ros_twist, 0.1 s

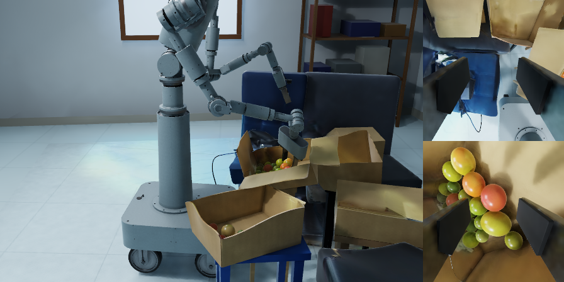R 543 -113 220, -2 44 -90, 68 -65 -33, 58. L 541 300 421, 40 1 -92, 1 -100 0, 59. Base. Head -24 71. Camera 396 -2061 1027, -11 93 -34, 99 11 0

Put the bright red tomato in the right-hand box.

right_twist: {linear: {x: 0.003, y: 0.070, z: -0.137}, angular: {x: -0.01, y: 0.01, z: 0.06}}
right_gripper: {position: 0.057}
left_twist: {linear: {x: 0.000, y: 0.000, z: 0.000}, angular: {x: 0.00, y: 0.00, z: 0.00}}
left_gripper: {position: 0.057}
cmd_vel: {linear: {x: 0.000, y: 0.000}, angular: {z: 0.00}}
head: {pan: 0.00, tilt: 0.00}
